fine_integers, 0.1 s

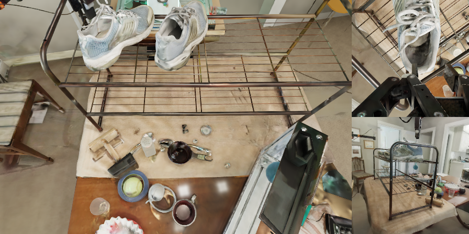R 506 -139 475, 0 0 -100, 61 80 0, 43. Camera 908 65 739, -45 0 -89, 0 100 0
50649,-13943,47477,-10032,-29751,-25,4309

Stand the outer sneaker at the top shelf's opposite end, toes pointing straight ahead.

50494,-13330,46371,-10008,-29778,-23,4297
